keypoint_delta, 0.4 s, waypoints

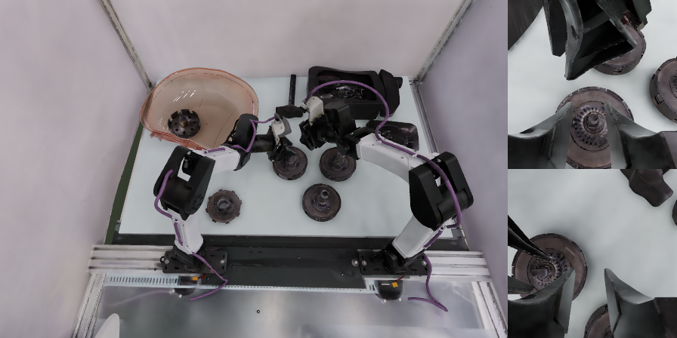R 129 827 553, -55 59 59, 73 1 68, 34. L 77 836 513, 94 29 20, 22 -2 -98, 35. Camera 950, -5 88 46, 100 6 0

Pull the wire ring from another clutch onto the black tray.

R493554495509500508488500490 L502530497501500494499499503
